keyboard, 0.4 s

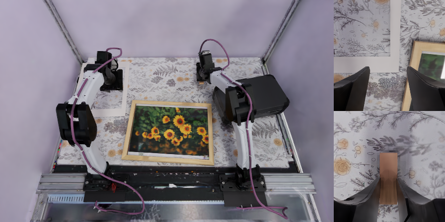R 180 916 763, -3 70 72, 100 0 4, 25. L -280 815 606, -1 88 47, 100 0 3, 56. Camera 954, -2 86 50, 100 2 0

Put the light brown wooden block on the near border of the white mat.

R> a51 r5 s22 q1 x17 L> x1
